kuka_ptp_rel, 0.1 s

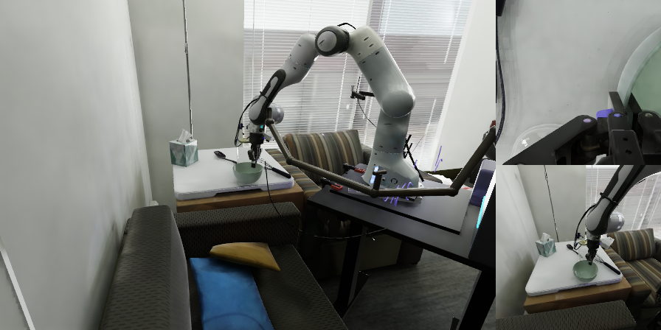R joints 14 38 -2 -116 21 152 -21, 574 138 63, -2 14 -99, -25 96 14, 6. Camera -276 1161 584, 61 -70 -36, -75 -66 1

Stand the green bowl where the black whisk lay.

GRIP(0.0)
